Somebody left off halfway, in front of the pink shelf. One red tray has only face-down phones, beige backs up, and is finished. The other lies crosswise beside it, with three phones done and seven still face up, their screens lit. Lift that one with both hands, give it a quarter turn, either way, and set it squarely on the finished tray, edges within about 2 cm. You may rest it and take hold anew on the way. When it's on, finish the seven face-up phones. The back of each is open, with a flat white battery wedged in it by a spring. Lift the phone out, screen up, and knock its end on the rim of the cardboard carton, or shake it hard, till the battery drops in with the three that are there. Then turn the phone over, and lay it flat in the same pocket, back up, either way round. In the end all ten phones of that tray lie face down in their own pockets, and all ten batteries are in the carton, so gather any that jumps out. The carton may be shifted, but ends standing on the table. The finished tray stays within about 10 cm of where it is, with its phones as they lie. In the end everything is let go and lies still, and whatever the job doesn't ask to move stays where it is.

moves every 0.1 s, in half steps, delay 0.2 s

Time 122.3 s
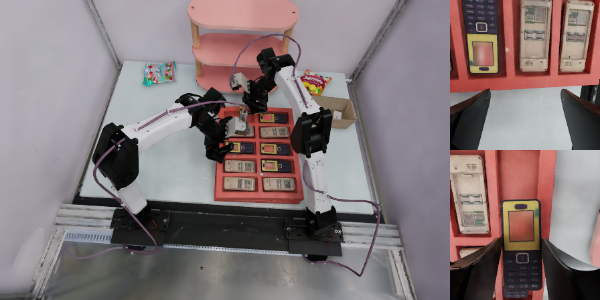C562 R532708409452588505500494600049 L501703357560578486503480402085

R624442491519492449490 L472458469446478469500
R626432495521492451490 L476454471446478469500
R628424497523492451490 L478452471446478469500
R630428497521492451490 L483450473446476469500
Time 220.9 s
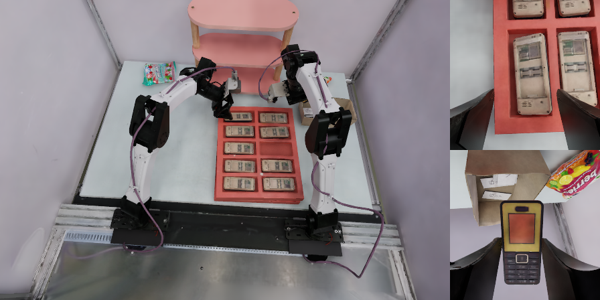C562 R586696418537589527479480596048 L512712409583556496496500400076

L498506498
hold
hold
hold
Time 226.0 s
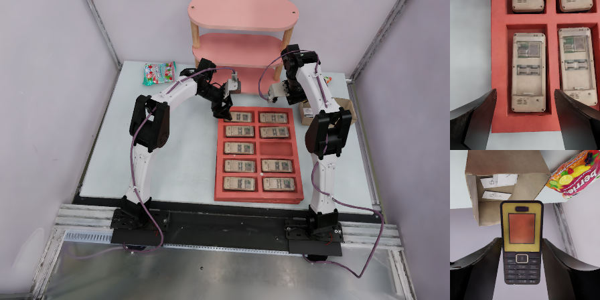C562 R586696418537589527479480596049 L511713409581558496497498400070

L500506500
L500506500
R500502500 L500482500502500498516
R498504498498498502490 L500458500508500496516
R498534498 L496446498494496492512
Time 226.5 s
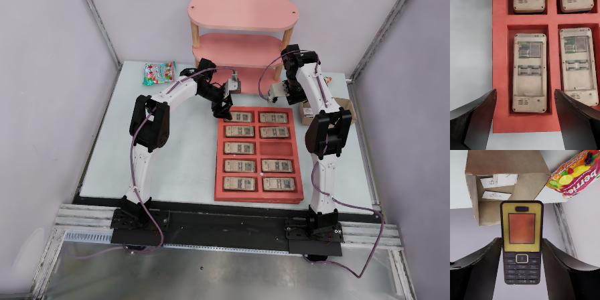C562 R586696418537589527479480596049 L511713409582558497497499400074

R498562498 L490434497479492489500
R496584500 L487422491465488486500
R495584512506498504490 L485430477451486485500
R493518520510502499490 L480452469443486487500
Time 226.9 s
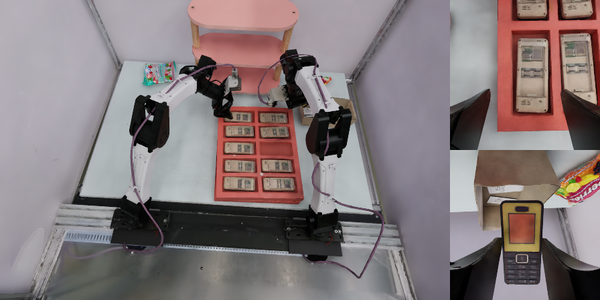C562 R587705415538590521479486597049 L512706411583555498499498400086

R493470518508506496490 L480468463441488487500
R495442516503508490490 L484476463445490489500
R499484510499508490490 L488484461445492489500
R500552496491506488490 L490482462447492489500
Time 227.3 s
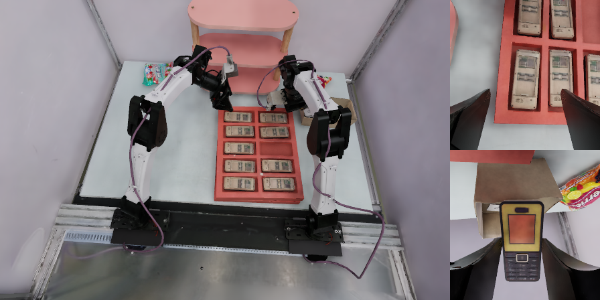C562 R586702418538588528480478595049 L510698409587550495505481402086

R501612486483504491490 L490478466449492489500
R499570490488502493490 L492478468449490489500
R496502506 L492474468451490487500
R495446514 L492474468451490487500
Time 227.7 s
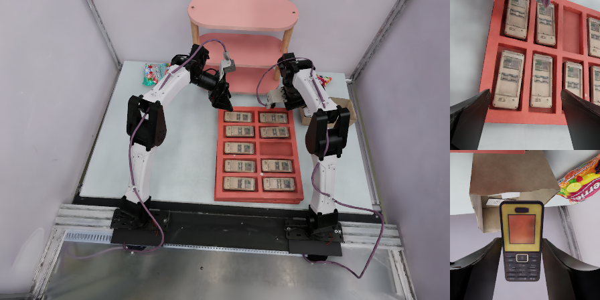C562 R587707416541588523481483597049 L510695406589545490508464407086

R495442510 L492478472459494488500
R492454494506494506490 L492470468457492486500
R489476477507484512490 L494460462453490485500
R478478465515476521490 L494454456447488483500
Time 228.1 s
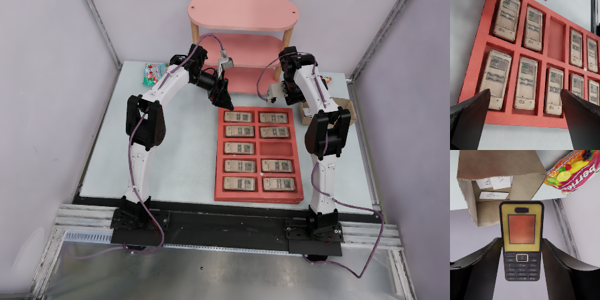C562 R586696419540586530481475595049 L510693404590541488511449415086

R464448472532470530490 L496438456445486481500
R453432485546466536490 L500426458447486479500
R445440491548464537490 L502424460449486477500
R444458493544464538490 L504428462449486477500
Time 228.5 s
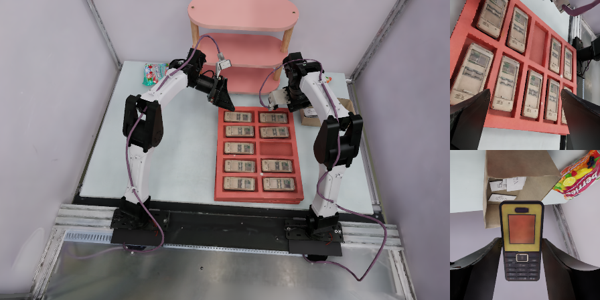C562 R584693409529588538474469591049 L510691399593534486515429431086

R442470495542462538490 L506432462449486479500
R440472495542462538490 L510434463449488479500
R441468491544464540490 L516434463449488479500
R441460491546464540490 L520434465451488479500
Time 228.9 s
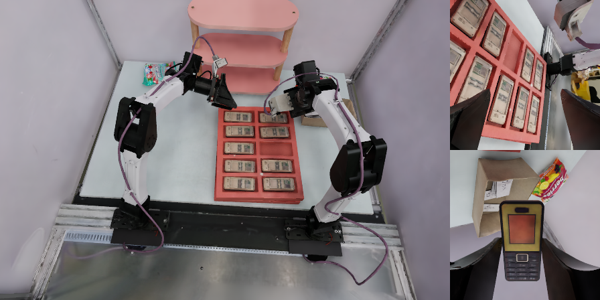C562 R578689401508583555467450580049 L511685395596524488516414452086

R439458491546464540490 L524436465451488479500
R437456489546462540490 L532438466453490479500
R435458489546462540490 L534440470453488481500
R435458485546460540490 L539446480455486480500
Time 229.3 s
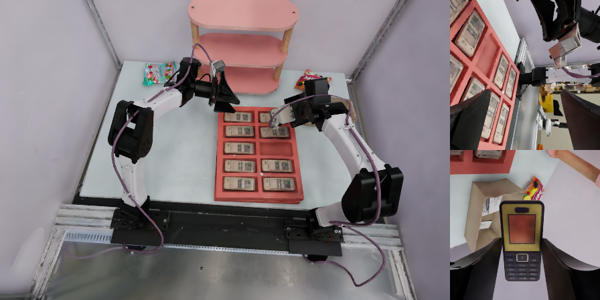C562 R573686394487572569467431565049 L514681391599513491511403477086

R433456484546460540490 L539452488453482483500
R433452482548460539490 L546458498467486486500
R431450480548460539490 L550466505479488491500
R431448478548460539490 L555478511490492495500
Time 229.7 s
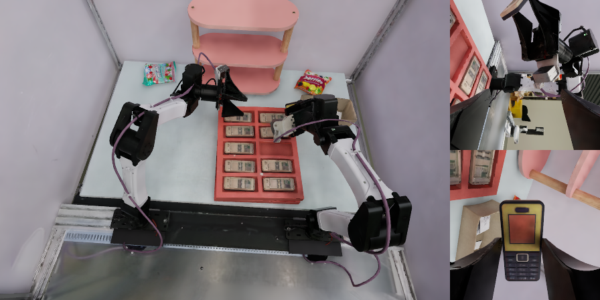C562 R566684388466555576472417548049 L521676388600505494505400498086

R431446476548460541490 L559490519494492496500
R432446474548460541490 L555498523496492498500
R432444470548458541490 L547506521496492500500
R430444468548458541490 L537506518496494500500
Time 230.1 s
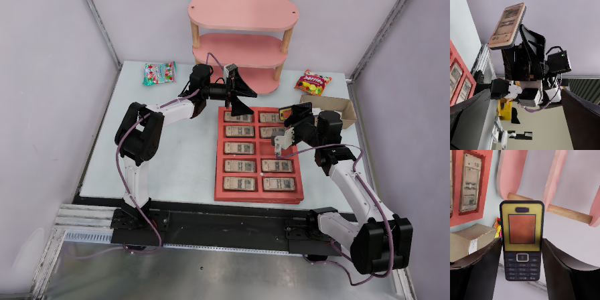C562 R559682381447534578480406528049 L529672388600502494502400501086

R430442466548458541490 L529504516496494500500
R447444475540468532490 L534506496494498502500
R461444486531478522490 L537510478494502502500
R474448495523484513490 L535510474494504502500
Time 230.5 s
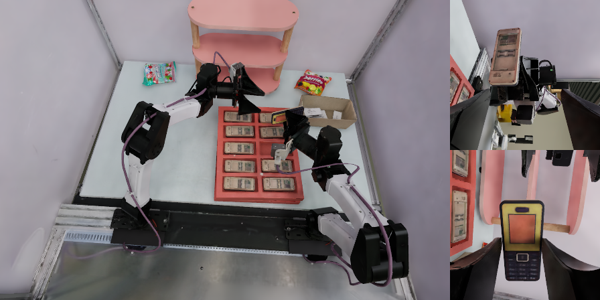C562 R552682377433512573494401511049 L534672389600501494501400500086

R478464497514488507490 L533510472494506502500
R480482497508488506490 L525510481494504502500
R482488499504490504490 L521510485
R486492499504492504490 L519510487496502502500
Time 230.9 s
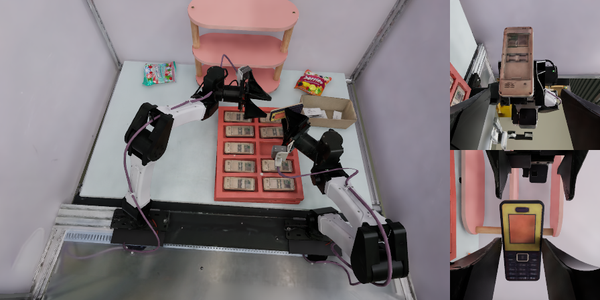C562 R550676376430503572498400503049 L539672383599501489501400501086

R490496501502494502490 L517510489
R496494500 L514510495
L514510495496500502500
L514510495
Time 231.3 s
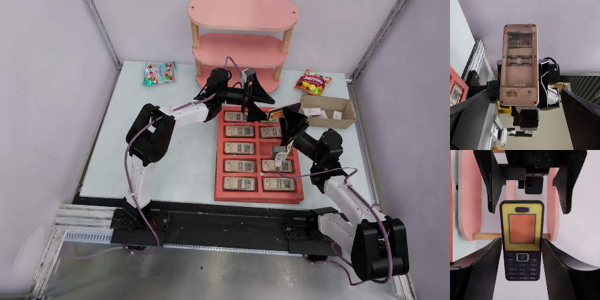C562 R548675376427501569500400501049 L541672380599501487502400501086

L516510493496500502500
L514510493
L510510499
L506510504
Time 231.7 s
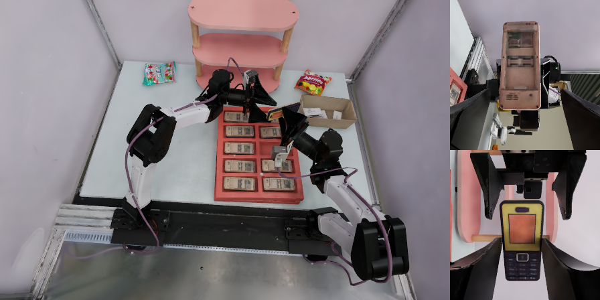C562 R548675376427501568500400501049 L543672378599501485502400501086

L504510508496496502500
L504512508496496502500
L504510508496496502500
L504510508496496502500
L504510508
L504510506
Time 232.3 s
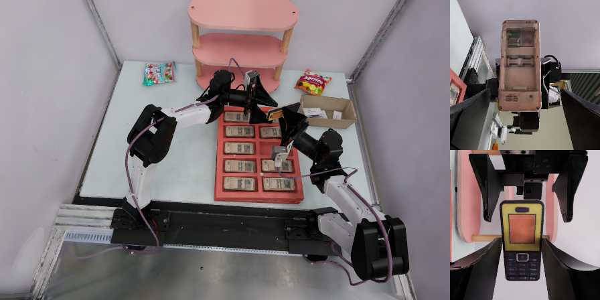C562 R548675376427501568500400501049 L543672378599502485502400501086

L502506504
hold
hold
hold
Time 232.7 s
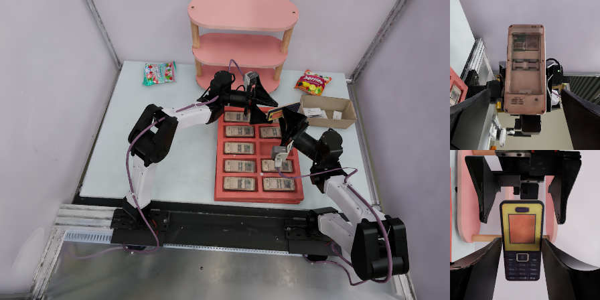C562 R548675376427501568500400501049 L543673379599502487503400502086

hold
hold
hold
hold
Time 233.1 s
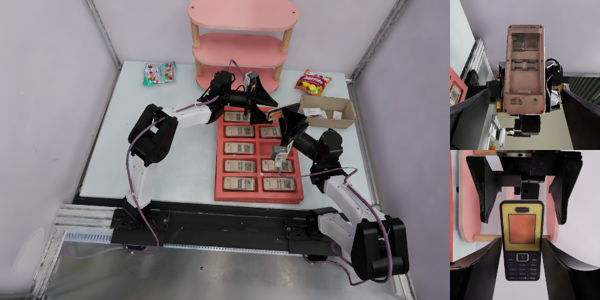C562 R548675376427501568500400501049 L543673379599502487503400503086

L500498498500502500460
L500496498500502500460
L500498498500502500460
L500496498500500500460
L500496500500500500460
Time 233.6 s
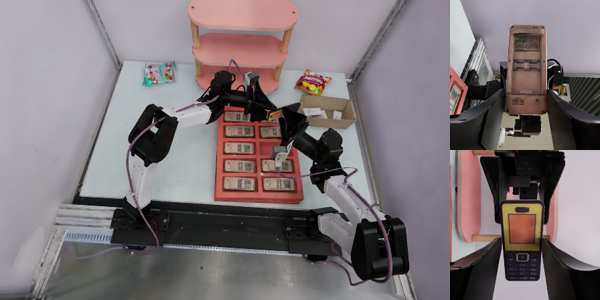C562 R548675376427501568500400501049 L543673379599503487503400503049

L500496500500500500460
hold
hold
R500502500500500500520
R500502500500500500520
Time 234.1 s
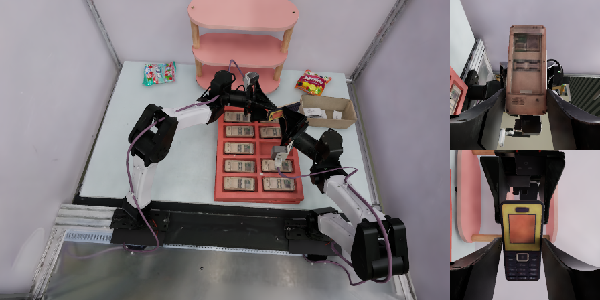C562 R548675376427501568500400501049 L543673379599503487503400503049

R500502500500500500520
hold
hold
hold
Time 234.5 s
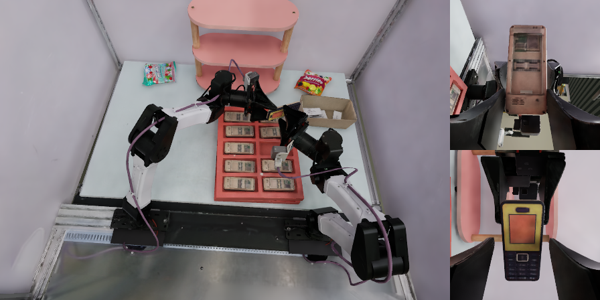C562 R548675376427501568499400500068 L544673379599503487504400504049

hold
R513502487 L480500499518502501490
R529502472 L460500500536506502490
R538504470491508511518 L442504501550508505490
R543510472481516521518 L428498498560512507490
R541520482472522532513 L420502502564510507490
